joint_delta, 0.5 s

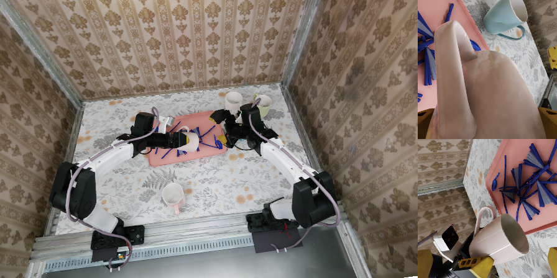R joints 14 72 51 -12 -31 76, 332 -115 212, 53 70 -48, -35 -33 -87, 92. L joints -29 92 59 -12 39 -24, 322 29 154, 22 -81 -55, -42 -58 70, 75. Camera -192 -49 961, 54 -4 -84, -10 -100 -2

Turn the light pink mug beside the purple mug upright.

R531475477609478621501 L519499438867608353459
